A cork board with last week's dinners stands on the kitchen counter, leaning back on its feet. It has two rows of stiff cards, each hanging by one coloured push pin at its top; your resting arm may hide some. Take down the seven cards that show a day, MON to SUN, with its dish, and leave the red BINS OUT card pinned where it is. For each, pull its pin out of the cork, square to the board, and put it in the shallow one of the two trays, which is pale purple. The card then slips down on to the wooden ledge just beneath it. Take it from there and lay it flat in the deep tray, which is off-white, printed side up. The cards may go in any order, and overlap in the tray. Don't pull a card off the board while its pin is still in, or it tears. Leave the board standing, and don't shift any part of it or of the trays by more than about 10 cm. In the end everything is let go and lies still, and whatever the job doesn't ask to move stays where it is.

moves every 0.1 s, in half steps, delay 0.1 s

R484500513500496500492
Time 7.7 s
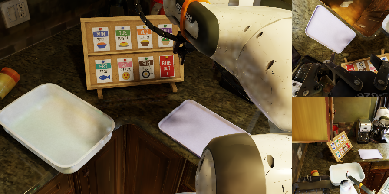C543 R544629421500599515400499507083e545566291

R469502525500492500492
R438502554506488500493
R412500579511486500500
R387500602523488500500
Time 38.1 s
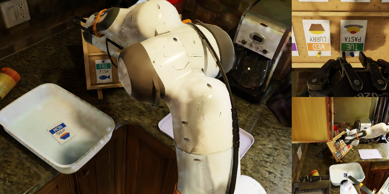C543 R487655513481558579403499477036e519582363

R501500504
R501496501
R501496499
R500496497
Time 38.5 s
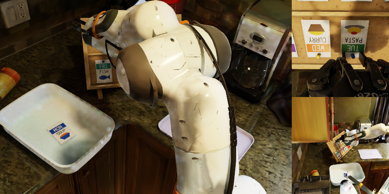C543 R487655514482557580403500478036e518583364

R499500496
R500500494
R500500494
R500500494
R501500496
R501500496
R501500496
R501500496
R501500496
R501500496
R501500496
R501500496
R501500496499498499480
R500502497499498499480
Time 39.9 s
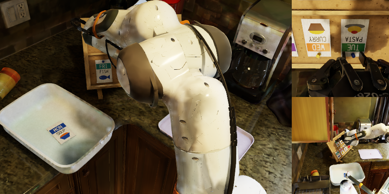C543 R487655514481557580403500478035e518583364

R499502496499498499466
R500502497499498499477
R500502497499498499486
R504502499499500499492
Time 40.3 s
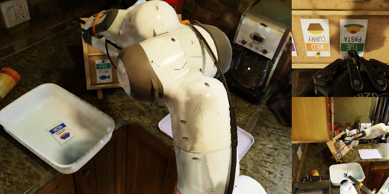C543 R487655513481557580403500477008e518583364

R503500494500502497492
R500498492500506494492
R501496487500506494492
R501496487501506499492
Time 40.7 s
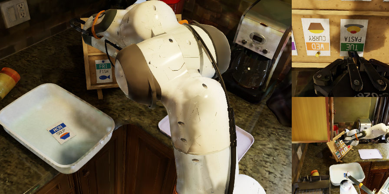C543 R487655513481558579403501477008e518583363

R501500490
R503500489
R501500487
R503498486
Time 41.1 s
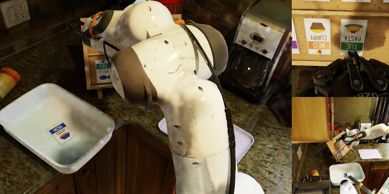C543 R487654512483558579403502478008e516582361

R500496486
R497490489
R494488492
R496488496
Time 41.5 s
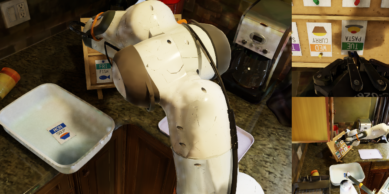C543 R488655510483559579403502478008e517581360

R496490499504504501492
R496490501506504500492
R494490503506504500492
R494490503506504500492
